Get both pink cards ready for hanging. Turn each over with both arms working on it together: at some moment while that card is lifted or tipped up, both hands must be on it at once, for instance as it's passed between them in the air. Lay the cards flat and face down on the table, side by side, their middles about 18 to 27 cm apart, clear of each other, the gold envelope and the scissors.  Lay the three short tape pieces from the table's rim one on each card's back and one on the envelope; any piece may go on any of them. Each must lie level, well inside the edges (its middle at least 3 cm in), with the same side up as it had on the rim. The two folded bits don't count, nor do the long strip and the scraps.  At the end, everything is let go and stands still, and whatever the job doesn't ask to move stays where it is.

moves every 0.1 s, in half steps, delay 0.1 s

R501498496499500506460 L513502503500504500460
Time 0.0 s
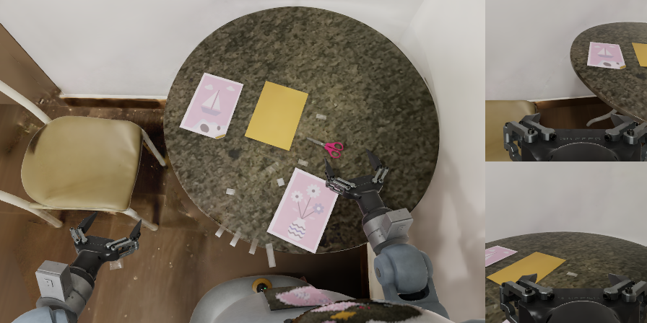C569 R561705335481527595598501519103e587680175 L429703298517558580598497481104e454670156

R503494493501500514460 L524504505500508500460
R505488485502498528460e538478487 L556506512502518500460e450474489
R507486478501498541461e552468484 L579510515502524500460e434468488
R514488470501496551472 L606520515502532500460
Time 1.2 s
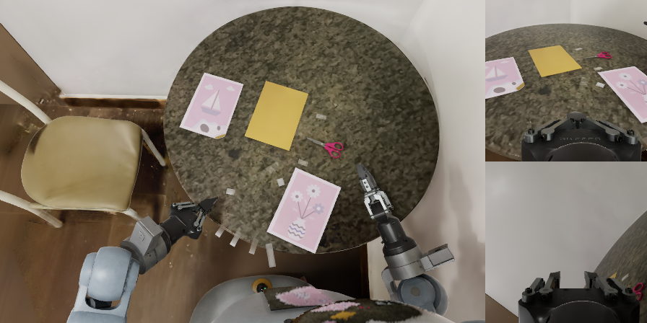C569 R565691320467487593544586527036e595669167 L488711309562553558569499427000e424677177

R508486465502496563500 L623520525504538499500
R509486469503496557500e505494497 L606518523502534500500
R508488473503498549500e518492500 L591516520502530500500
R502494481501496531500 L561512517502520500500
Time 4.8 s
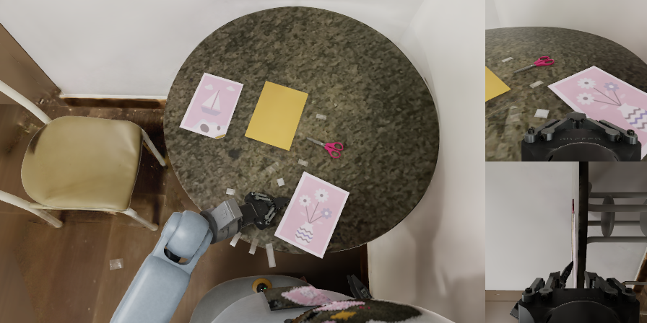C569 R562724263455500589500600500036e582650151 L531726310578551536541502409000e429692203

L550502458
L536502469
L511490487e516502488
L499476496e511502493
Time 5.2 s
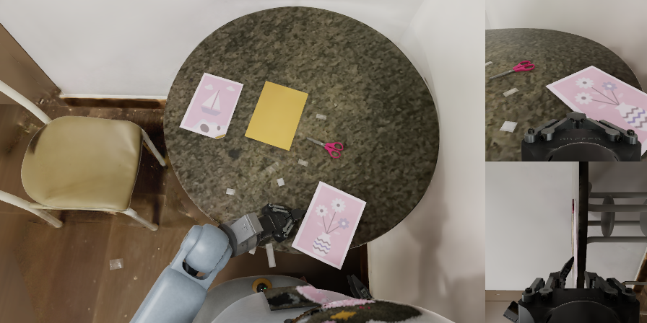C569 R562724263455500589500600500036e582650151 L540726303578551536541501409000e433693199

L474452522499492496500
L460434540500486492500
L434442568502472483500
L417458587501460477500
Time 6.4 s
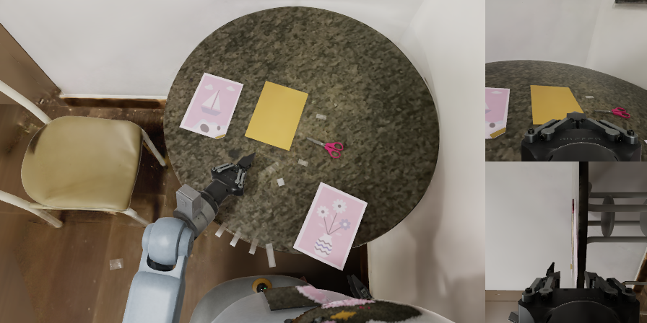C569 R562724263455500589500600500036e582651151 L507708336561529574579481442000e446694191

hold
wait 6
R486506520498502500500e493510504
R462514560496502499500e480528511
R453508572498500498500e479536515
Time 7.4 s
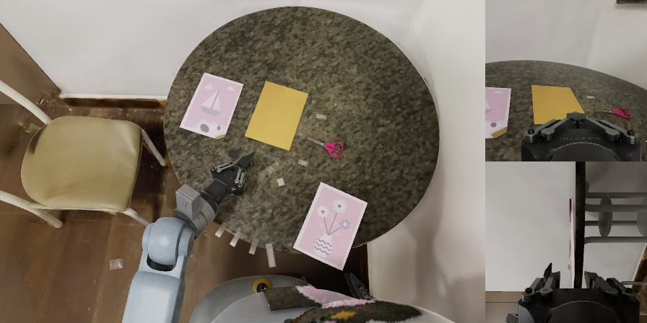C569 R560726266455502589500600498036e582651151 L507708336560529574580481443000e446694191

R473496543e490520509
R494496510
hold
hold
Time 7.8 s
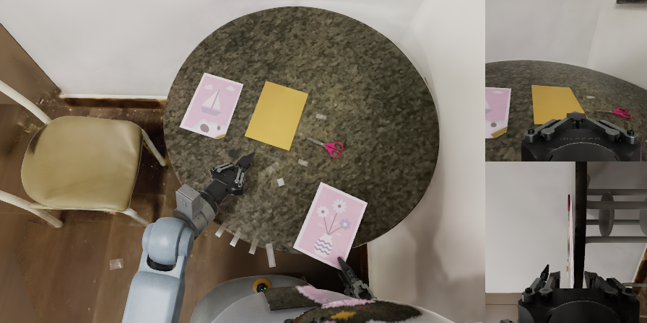C569 R556726273455502589501600498036e579655153 L507708336560529574580481443000e446694191

hold
R500502498500500500464 L500500500498500500540
R500502498500500500464 L500500500498500500540
R500502498500500500475 L500496500500502500532
R500500498500500500494 L500496500502502500513
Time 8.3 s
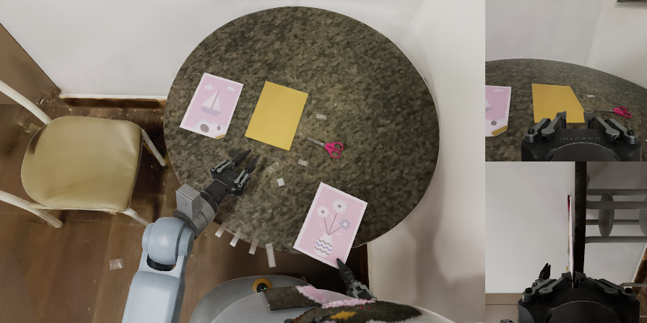C569 R556726273455502589501600498004e579655153 L507708336561529574580481443031e446694191

hold
hold
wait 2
R499486504505500503498
R496472509507500505498
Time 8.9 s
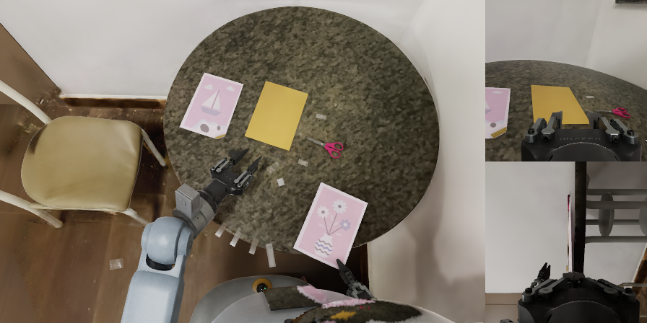C569 R556726273455501589500600499003e580655153 L507708336561529574579481442039e445694191

R489438525516500509498e541498507
R484406537526500515498e552502511 Le466494506
R469416571515500511498 L499496506495496495500e468496511
R463434607502502508498 L502496510492496492500
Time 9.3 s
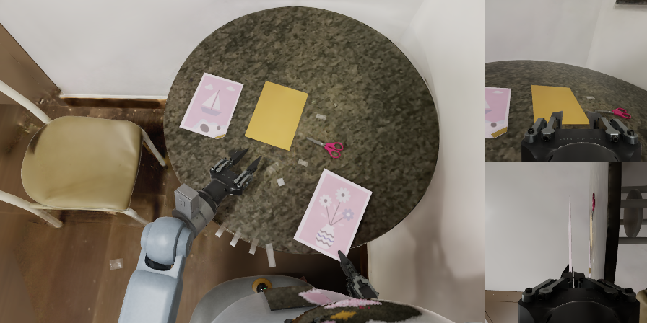C569 R553714279456489589494599509003e585656155 L506708336561529574579480443039e443694192

R458442631495504505498e517540529 L505486521484490477500
R459458635488504501498e530548540 L501482533476484467500
R452464632485502499498 L500478543470480460500e538518532
R455460635485504499498 L499474549467478454500e544518539
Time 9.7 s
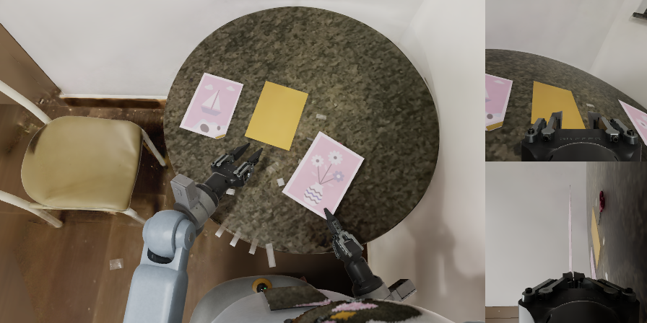C569 R545708304458497591493600500003e587665161 L507705341560528575578457454039e449696195

R457460637486506501498e509580576 L503476549465478453500
R460458638486506501498e522584596 L503476549464478451500
R455464633485502499498 L501478549465478453500e493510551
R455460635485502499498 L504482546463480455500e512510551
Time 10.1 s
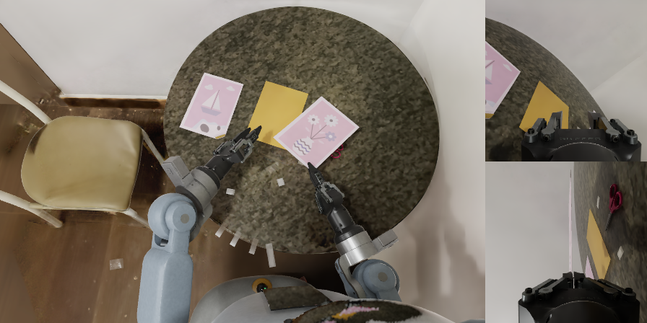C569 R537703331462510592494599486003e587680177 L507700351557526578561423481039e457699204

R457462637484504502498e494580645 L506480546463480455500
R458460639486504501498e504570663 L505476548465480453500
R460470622487502499498 L504476546464480451500e538504551
R464474611487502499498 L500480547465480453500e492504553
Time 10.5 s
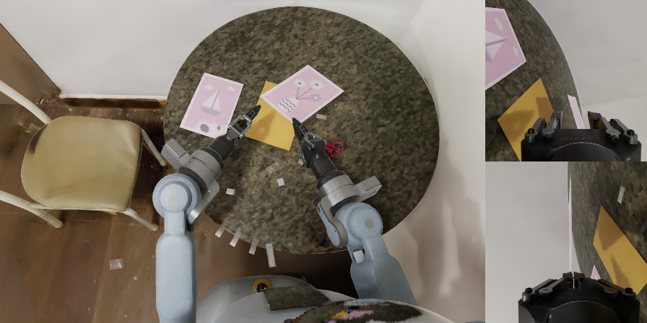C569 R529698358465522591494596474003e585695204 L507696361555527579531405511039e467701214

R474484576490502500498e510516608 L515496550474486469500
R485486551494502501498e537502582 L531508555483492481500
R493500522 L542516548490498490500e478500554
R494496508 L538522543e462498550
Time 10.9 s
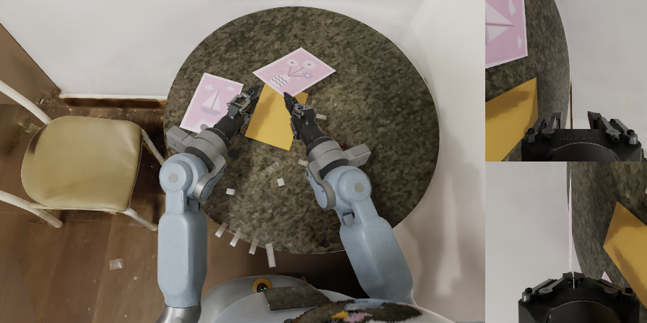C569 R525695372467528590493594468003e586699223 L510694372553528580508404528039e468701225

Re539492518 L530522532
Re550490521 L526520525
R500496502 L513512511e471498519
R498496500 L510506500e471498509
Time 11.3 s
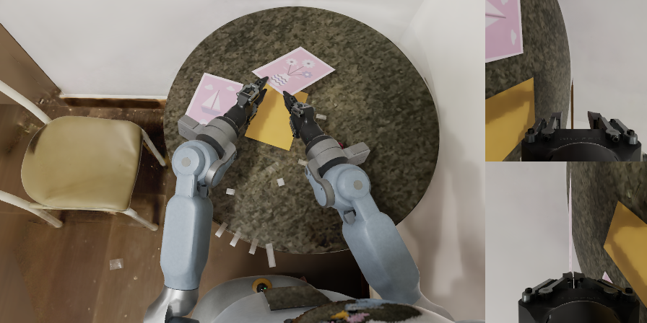C569 R525695372467528590493594468003e591698226 L515697379553528580507405529039e464701232

L502506498
L505504497
L505504497
L505504495
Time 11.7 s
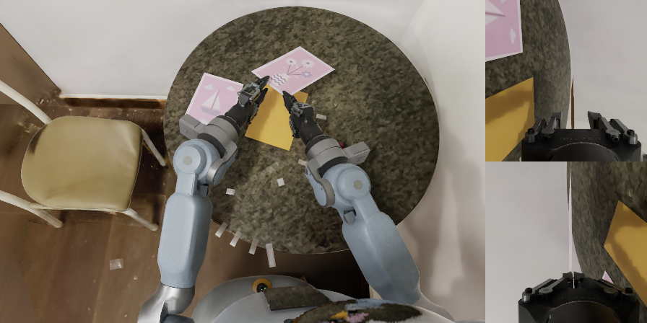C569 R525695372466528590493594468003e591698227 L515697379553529580508405529039e461701233

L502504498
hold
hold
hold
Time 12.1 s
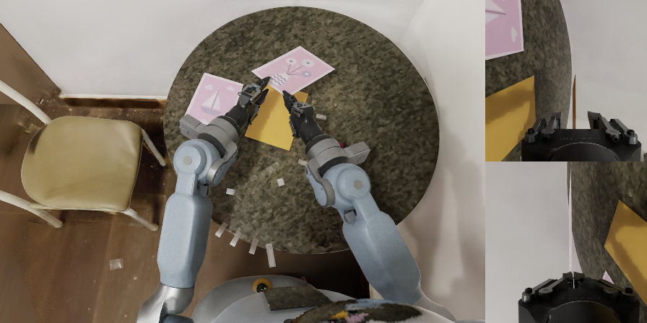C569 R525695372466528590493594468003e591698227 L515698379553529580508405530039e460701233

hold
L502502502500506498500
L505502503499510496500
L502504508499516494500e436490533
L506504509499522494500e418484545
L503508512499524496500
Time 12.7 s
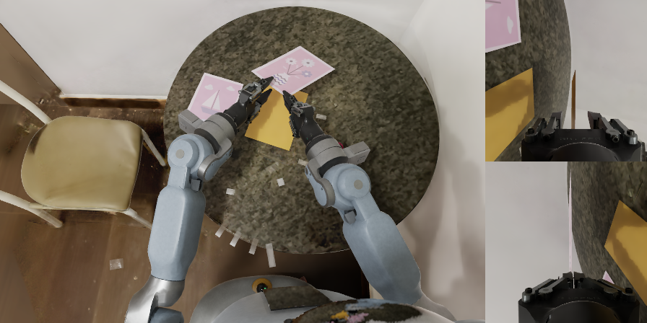C569 R525695372466528590493594468003e592698227 L517698379562527574507405530039e454700237

L512506509498526492500
L504508509499518494500e444476543
L496506511499510496500e438474535
L500508502498506500500
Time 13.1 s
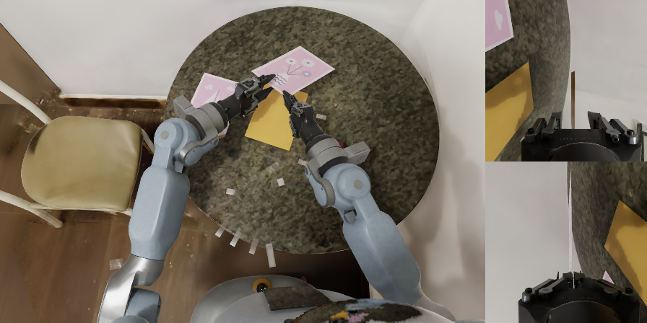C569 R525695372466528590493594468003e592698227 L518698381574525563507405529039e444696246

L504502501
hold
hold
hold
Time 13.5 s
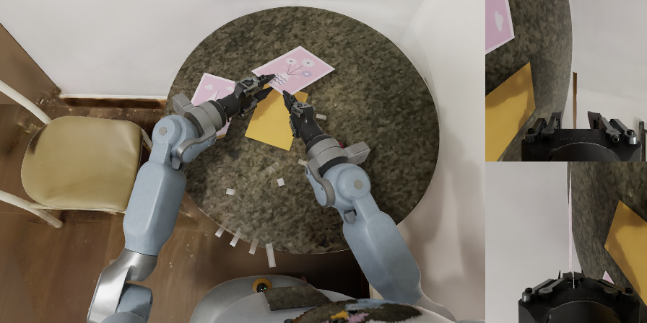C569 R525695372466528590493594468003e592698227 L519699381575525562508405530039e440694248

hold
L500500500500500500460
L502500500500500500460
L502500500500500500472
L500500500500500500492
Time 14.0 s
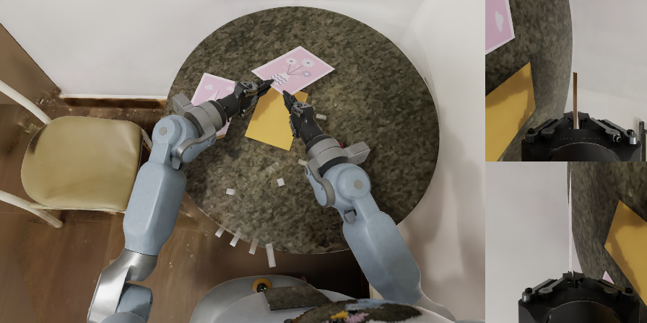C569 R525695372466528590493594468003e592698227 L519699381575525562508405530005e440694248

hold
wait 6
R500500500500500500538
R500500500500500500538
R500502500500500500530
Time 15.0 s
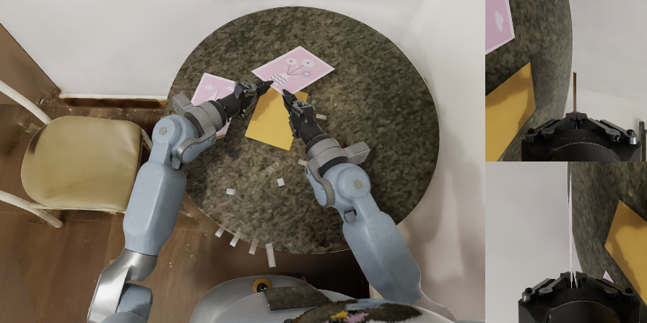C569 R525695372466528590493594468019e592698227 L519699381575525562508405530002e440694248

R500502500500500500511
hold
hold
hold
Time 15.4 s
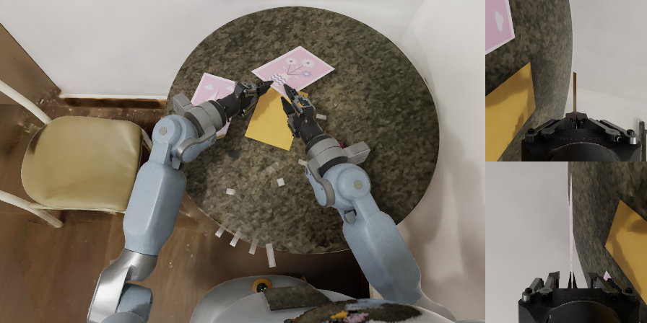C569 R525695372466528590493594468038e592697226 L519699381575525562508405530002e440694248

hold
R504498489500502500500
R507494478500506500500
R516486455500510500500 Le463486508
R519482438500514500500e528488453 Le455482510
R514484445500510500500e533486464 L506502509
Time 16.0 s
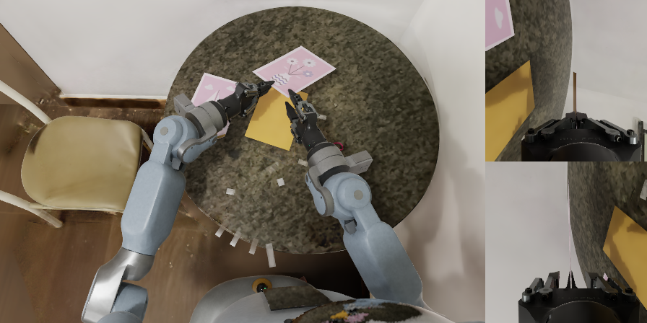C569 R528694366472528592491594468038e592697222 L519699381575525562507405530002e438693249

R508484461500506500500 L522500517
R506490482 L517494523513506513498
R498496492 L504488528527510529498e451462548
Re518494508 L490478529536514539498e432448554
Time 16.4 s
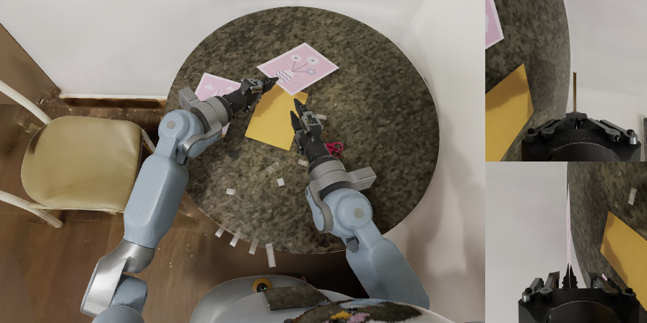C569 R530691360476529593490594468038e596695217 L522698384575526561515404523002e436691253

Re521494510 L483478526539516546498
L483474524541518546498
L484474522541518546498
L481476525541516546498e436430545
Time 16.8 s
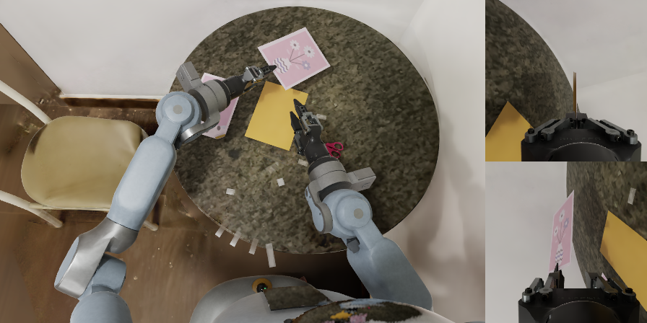C569 R529692360476529593490594468038e598695218 L520693390572533561547412492002e427682263

L484474522543518546498e435424546
L481474523544518547498
L484476520541520546498
Re513496505 L484480518539522546498
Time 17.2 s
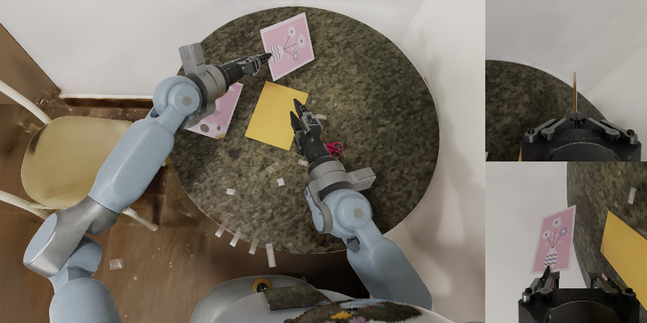C569 R529691360476529593490594468038e598695218 L517688395567538563571441461002e418670272

Re511496504 L480484521539522546498e461424536
L478492521537522547498e462420533
L474496522537524547498
L474500522535526547498
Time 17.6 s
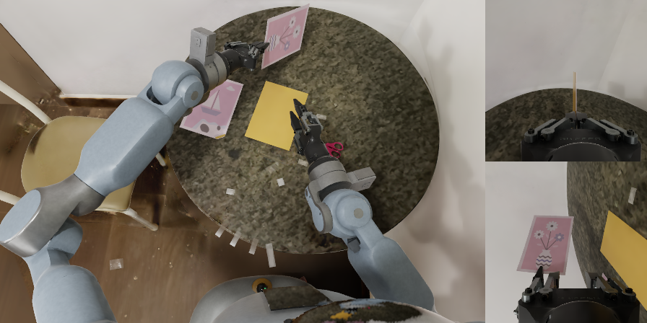C569 R529691360476529593490594468038e599694219 L516683400563542565576482437002e413657279

L470506523533526548498
L472508523531526548498
L468514524530526551498
L470520523528528551498
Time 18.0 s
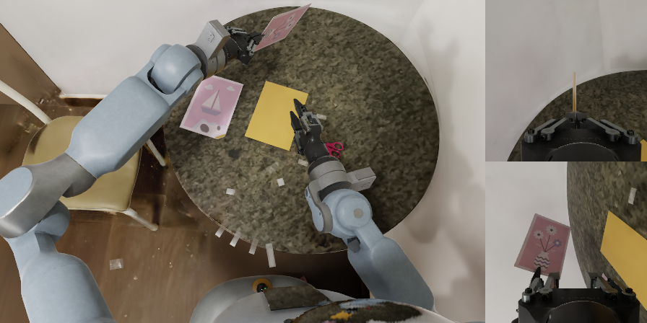C569 R529691360476529593490594468038e599694219 L513682406559547565562526426002e412646285

L474522520526530551498
L472526521524530552498
L468528522522530552498
L466532520522530552498
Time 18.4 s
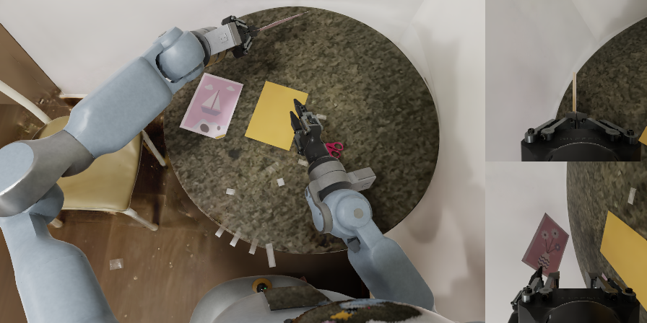C569 R529691360476529593490594468038e599694219 L511685411553554565529560425002e414635291

L464534521522530552498
L464536521520530553498
L462534521520530553498
L460544515516522544498e515486511
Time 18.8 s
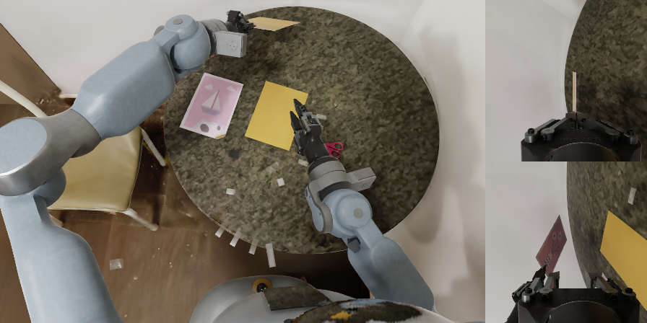C569 R529691360476529593490594468038e599694219 L509689416546560565487577438002e419627297

L461558511510516535498e512504506
L470566496500508518498
L473560492495502507498
L472542492495500503498
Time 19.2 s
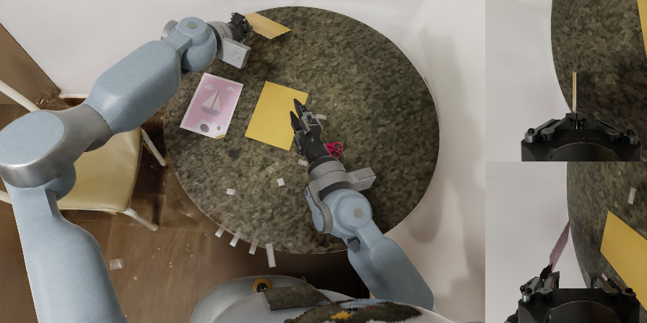C569 R529691360476529593490594468038e599694219 L507695419541562567467579448002e423627299

L473530490493500504498
L473520492495500503498
L475518491495500503498
L475518491495500503498
L475518491495500503498
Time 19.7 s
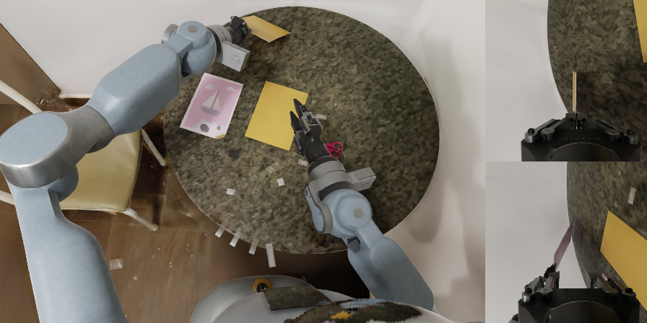C569 R529691360476529593490594468038e599694219 L507698419541563566466578447002e424628299

L476512495
L485506497
L493504497
hold
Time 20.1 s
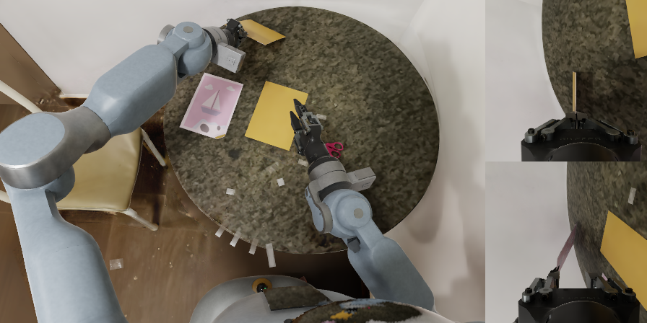C569 R529691360476529593490594468038e599694219 L504700418540564565466577446002e423627298

hold
hold
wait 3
L502512500500500500528
L502524498500500500528
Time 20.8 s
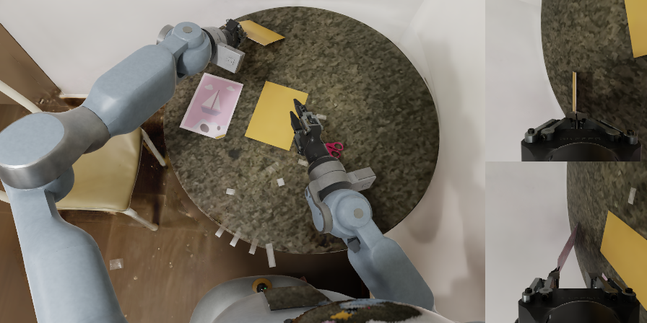C569 R529691360476529593490594468038e599694219 L504700418540564565466577446004e422627298

L495546487500500500522
L490560476500500500507
L486568473
L486568473
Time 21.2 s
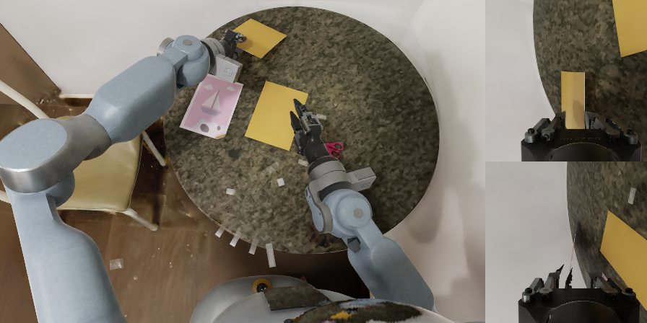C569 R529691360476529593490594468038e599694219 L502708416540564566466577446028e422631297

L490560476
L489554480
L492542481e493532487
L490536482e491530486
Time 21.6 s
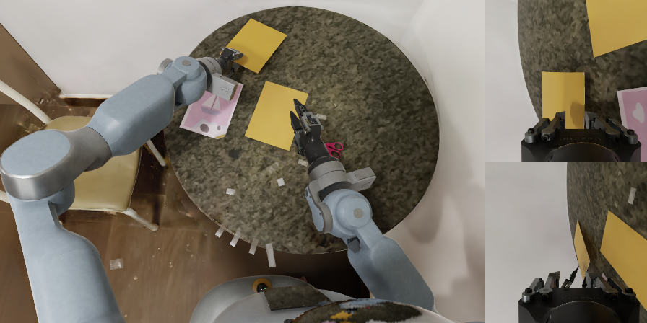C569 R529691360476529593490594468038e599694219 L500719411540564565466577446029e420635295

L483516471
L483496463
L483458461499498496500
L491426459498496492500
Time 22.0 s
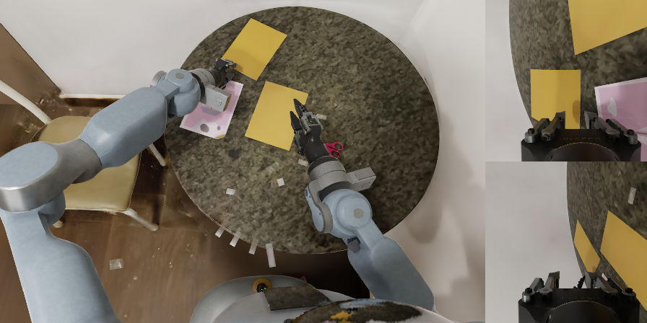C569 R529691360476529593490594468038e599694219 L495722405539565565466576445029e414638290

L503440458494480475500
L516476451488466458500
L522512442483464453500e473566447
L517510447483462453500e479572445
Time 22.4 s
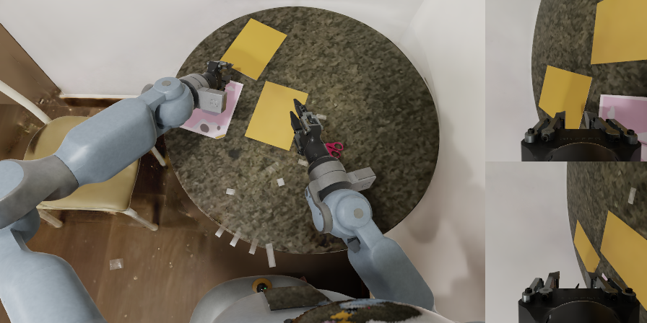C569 R529691360476529593490594468038e599694219 L494713398540561569493577436029e405639282

L514506454485460450500
L514508452485460450500
L511510450483460453500
L514506452483460453500
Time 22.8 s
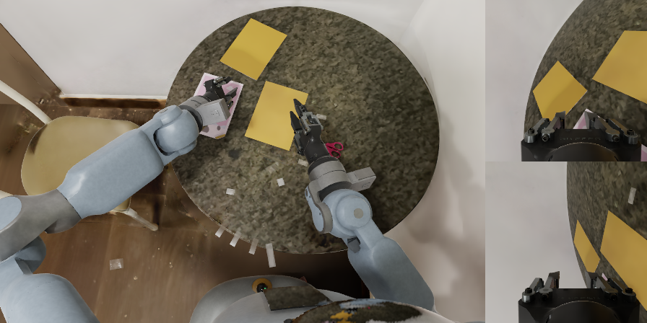C569 R529691360476529593490594468038e599694219 L495714389539555574539563433029e403652271

L514506452483460453500
L514508452483460453500
L516508451485460452500
L518506451485460452500
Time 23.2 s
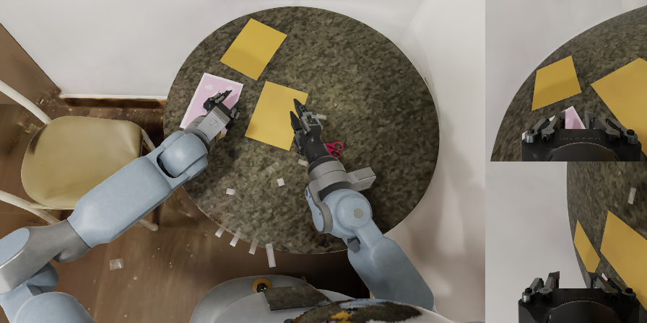C569 R529691360476529593490594468038e599694219 L496715381534551579576535445029e404665260

L515506456486464456500
L514502462487468462500
L508502473492478473500e510520479
L508500482494488483500e502506491
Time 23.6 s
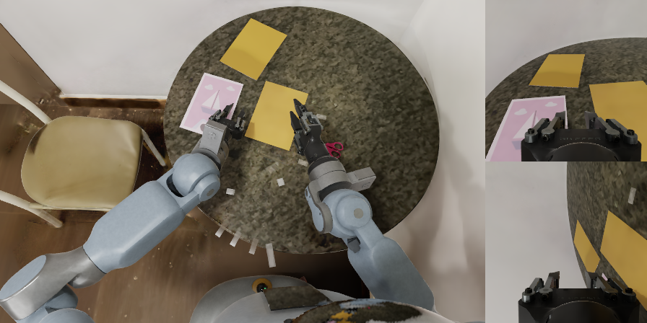C569 R529691360476529593490594468038e599694219 L497716373529550582593506464029e408675251

L500502492497494495500
hold
L504500499
hold
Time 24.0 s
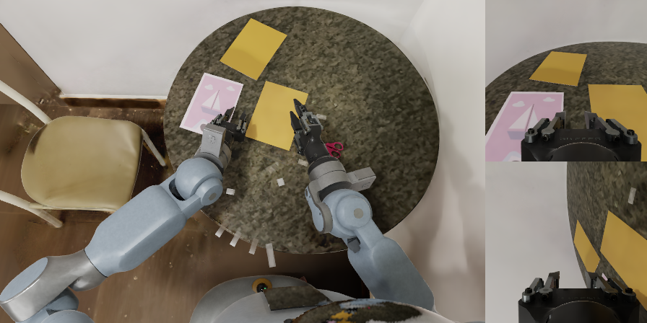C569 R529691360476529593490594468038e599694219 L498716371528550582595501468029e409676250

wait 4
L502512508500500500470
L502524516500500500470
L500542527500500500481
L499552533
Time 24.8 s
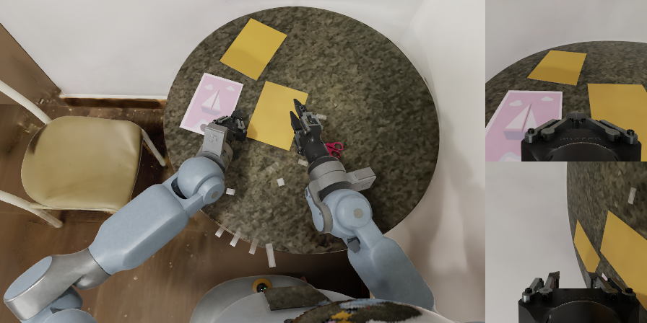C569 R529691360476529593490594468038e599694219 L499719373528550582595500468000e410677251

L497546521
L494534510
L485516507
L477508505
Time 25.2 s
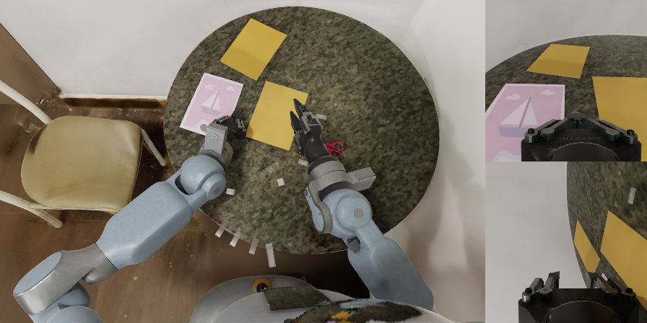C569 R529691360476529593490594468038e599694219 L498726377528550582595500468000e412678252

L451504511
L432502517
L420502520
L420502520
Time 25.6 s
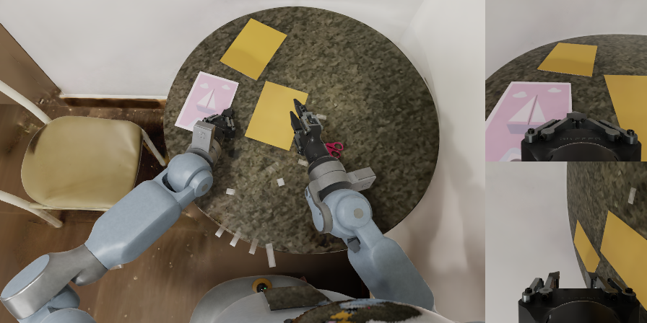C569 R529691360476529593490594468038e599694219 L490726379529550582595499467000e408675251

L422502520
L424502519e480486482
L440504514e486494485
L455506508
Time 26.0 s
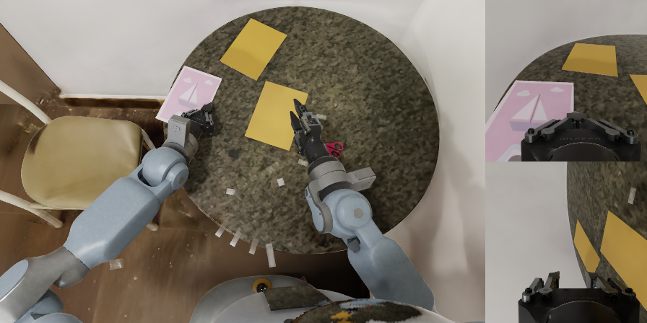C569 R529691360476529593490594468038e599694219 L476726382528549582595500468000e403671248

L482492502
L492476502
L492458492499498486500
L478448484497494470500
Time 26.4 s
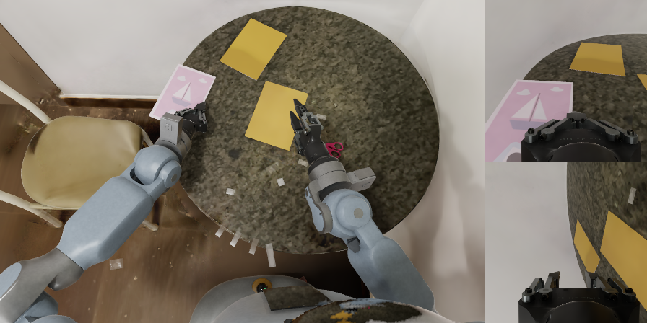C569 R529691360476529593490594468038e599694219 L473724382529550582595497468000e401670246

L451466474496490454500
L445482467494490440500
L428498465490486439500e483498424
L425498468491486441500e490502430
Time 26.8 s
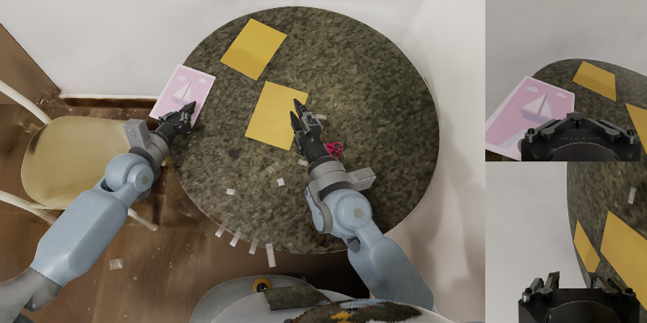C569 R529691360476529593490594468038e599694219 L466716377541540582589461475000e396667236

L428496465492486438500
L423500466490486439500
L425500466490486439500
L425500468491486441500
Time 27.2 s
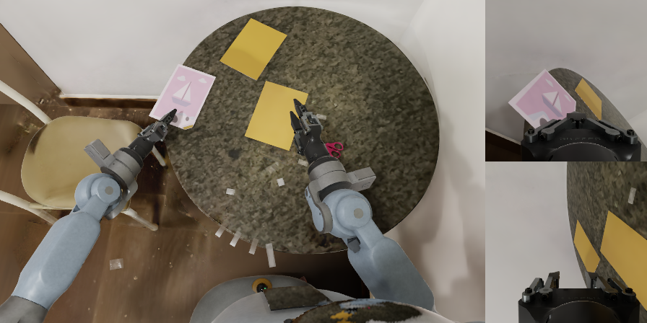C569 R529691360476529593490594468038e599694219 L453714370549523584562423486000e394667224

L426500465490486439500
L426498465490486439500e516518455
L436500470490488445500e520520461
L442500472491488451500
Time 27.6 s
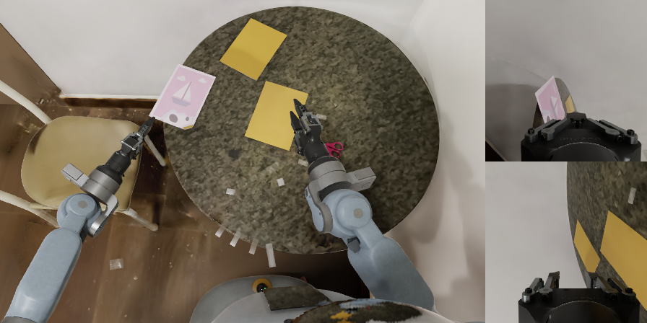C569 R529691360476529593490594468038e599694219 L439713363548507587522403496000e396669216

L459498483497492468500
L475504487498496482500
L485502495498498492500
L492502500
